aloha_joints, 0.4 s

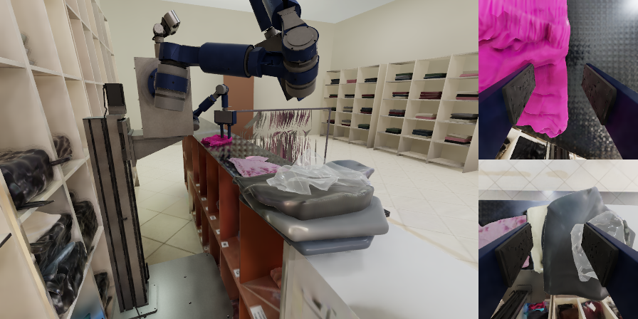R joints -11 44 -124 123 -101 125 61, 345 -406 319, 47 0 -88, -1 -100 0, 50. L joints -120 -61 110 -115 -47 128 -74, 397 453 47, 0 0 -100, 59 -81 0, 49. Camera -55 -997 320, 34 90 -28, 94 -35 0
[-2.100, -1.059, 1.914, -2.014, -0.816, 2.242, -1.287, 0.57, -0.189, 0.770, -2.158, 2.147, -1.759, 2.184, 1.064, 0.59]

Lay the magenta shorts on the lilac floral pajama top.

[-2.082, -1.057, 1.918, -2.009, -0.802, 2.220, -1.281, 0.58, -0.189, 0.770, -2.158, 2.147, -1.759, 2.184, 1.064, 0.57]
